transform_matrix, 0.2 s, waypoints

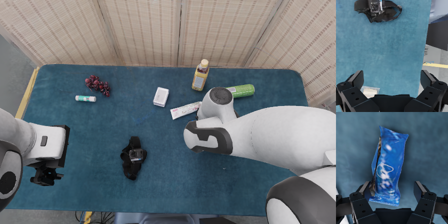R 487 -168 31, 0 3 -100, -99 -14 0, 64. L 332 295 315, -2 0 -100, -100 1 2, 85. Camera 228 -5 880, 38 -2 -92, -6 -100 0
right matrix: 0.144 -0.990 -0.003 0.487 -0.989 -0.144 0.032 -0.168 -0.032 -0.002 -0.999 0.031; gripper: 0.064
left matrix: -0.009 -1.000 -0.023 0.332 -1.000 0.009 -0.001 0.295 0.002 0.023 -1.000 0.315; gripper: 0.085

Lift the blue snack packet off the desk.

right matrix: 0.160 -0.987 0.003 0.496 -0.987 -0.160 0.005 -0.171 -0.005 -0.004 -1.000 0.023
